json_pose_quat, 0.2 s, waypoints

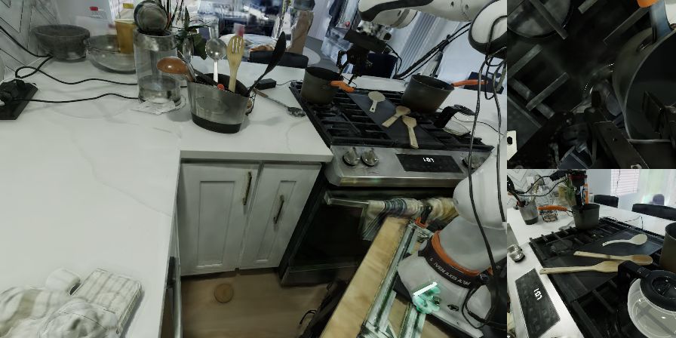R 558 -429 152, 11 2 -99, 98 16 11, 42. Camera 221 625 449, 43 -65 -63, -75 -64 15
{"arm": {"position": [0.558, -0.429, 0.152], "rotation": [0.033, 0.646, 0.761, 0.044], "gripper": 0.042}}

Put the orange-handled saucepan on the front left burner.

{"arm": {"position": [0.564, -0.431, 0.132], "rotation": [0.041, 0.654, 0.754, 0.045]}}
